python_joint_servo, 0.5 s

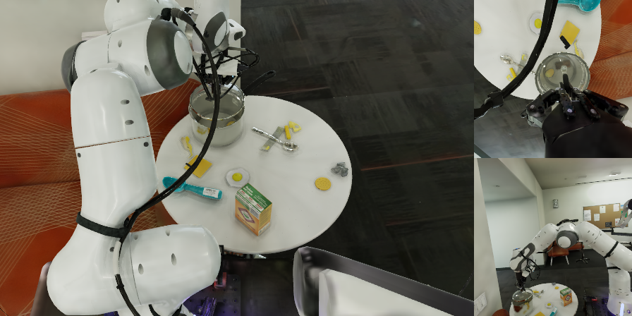R joints 12 49 -25 -86 23 130 -13, 707 -103 184, 1 -1 -100, 15 99 -1, 15. Camera -302 -147 1125, 62 -1 -78, -2 -100 0
arm.servo_j([0.206, 0.848, -0.441, -1.504, 0.406, 2.274, -0.230])
arm.gripper.move(0.015)

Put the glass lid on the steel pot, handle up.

arm.servo_j([0.184, 0.906, -0.417, -1.470, 0.435, 2.313, -0.228])
arm.gripper.move(0.000)
